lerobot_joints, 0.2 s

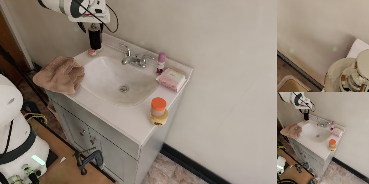R joints 4 13 19 -129 7 169 23, 601 247 128, 39 29 -87, 60 -80 0, 81. Camera -25 -419 534, 63 34 -70, 54 -84 7
{"j1.pos": 3.5, "j2.pos": 12.9, "j3.pos": 18.6, "j4.pos": -128.9, "j5.pos": 7.3, "j6.pos": 169.2, "j7.pos": 23.4, "grip.pos": 99}

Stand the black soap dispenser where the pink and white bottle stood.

{"j1.pos": 4.1, "j2.pos": 16.4, "j3.pos": 18.0, "j4.pos": -126.0, "j5.pos": 6.6, "j6.pos": 170.4, "j7.pos": 23.9, "grip.pos": 100}
